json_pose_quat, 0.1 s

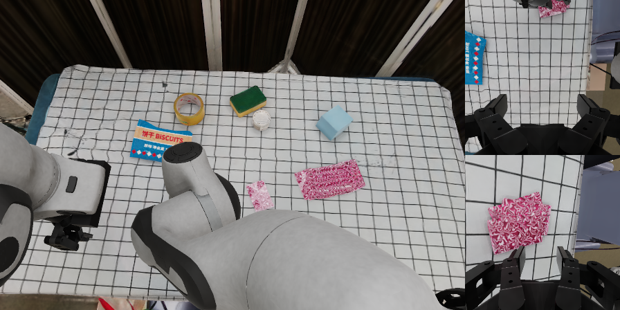R 280 67 83, -43 -4 -90, -90 -9 44, 40. L 325 251 305, -1 0 -100, -100 1 1, 85. Camera 241 -11 846, 36 1 -93, 5 -100 1
{"right": {"position": [0.280, 0.067, 0.083], "rotation": [0.165, 0.723, -0.654, -0.150], "gripper": 0.040}, "left": {"position": [0.325, 0.251, 0.305], "rotation": [0.007, 0.704, -0.710, -0.003], "gripper": 0.085}}

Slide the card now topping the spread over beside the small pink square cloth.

{"right": {"position": [0.272, 0.077, 0.086], "rotation": [0.164, 0.714, -0.663, -0.153]}}
